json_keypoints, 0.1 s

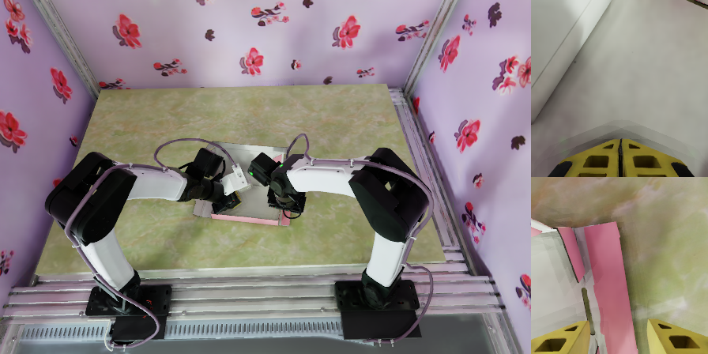R 256 -101 31, 28 -10 -96, -27 -96 3, 35. L 283 46 15, 22 -55 -80, -94 -35 -1, 0. Camera -181 -34 848, 54 0 -84, -2 -100 -1
{"right": {"points": [223.0, -88.8, 145.8, 263.4, -74.6, 30.5, 248.7, -127.3, 31.8]}, "left": {"points": [256.7, 112.3, 111.5, 273.3, 42.6, 14.8, 292.1, 49.5, 15.1]}}

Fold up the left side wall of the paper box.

{"right": {"points": [221.8, -90.4, 137.5, 258.9, -71.6, 21.7, 244.6, -124.9, 21.6]}, "left": {"points": [252.9, 115.9, 107.2, 267.6, 49.2, 8.0, 286.3, 56.3, 8.0]}}
